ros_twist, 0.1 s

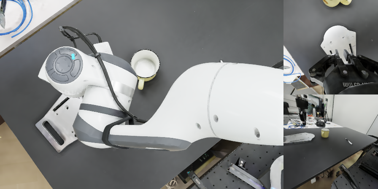R 603 331 140, 5 3 -100, -95 32 -4, 24. Camera 397 291 989, 11 -10 -99, -63 -78 0

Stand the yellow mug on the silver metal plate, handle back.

twist: {linear: {x: 0.027, y: -0.142, z: 0.010}, angular: {x: 0.01, y: 0.09, z: -0.20}}
gripper: {position: 0.032}
